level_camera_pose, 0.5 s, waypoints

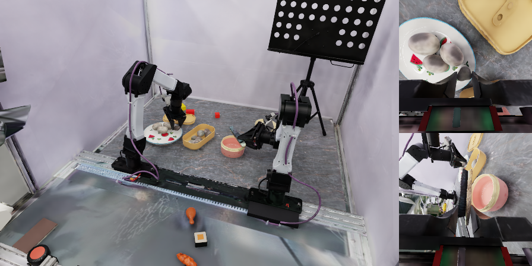R 195 713 1014, -80 17 58, 36 91 22, 32. L -122 773 1213, -18 93 32, 86 -1 51, 38. Camera 817, 0 56 83, 100 0 0
R549678503420517558536591522032 L470693553482593532586499551038

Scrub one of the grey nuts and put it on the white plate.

R549678504420518558536591522000 L469695552480593532586501552000
